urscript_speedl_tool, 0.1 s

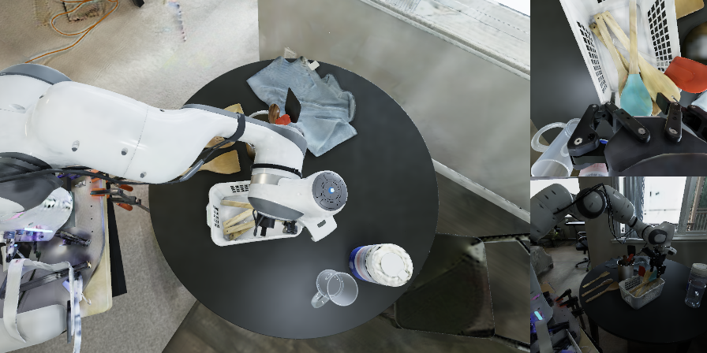R 68 782 133, -14 99 7, 19 -4 98, 77. Camera 938, 0 96 29, 100 0 0

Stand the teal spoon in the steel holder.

speedl(in_tool([-0.003, 0.000, -0.005, -0.02, 0.02, 0.00]), a=5)
rq_move(33)
